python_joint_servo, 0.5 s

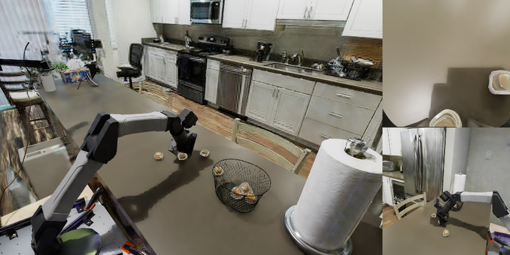R joints 0 135 122 -45 -17 -27, 552 35 21, 51 30 -81, 52 -85 1, 58. Camera 74 -534 578, 59 65 -48, 75 -66 3
arm.servo_j([0.005, 2.349, 2.129, -0.792, -0.303, -0.463])
arm.gripper.move(0.058)

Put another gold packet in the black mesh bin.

arm.servo_j([0.005, 2.347, 2.122, -0.794, -0.307, -0.466])
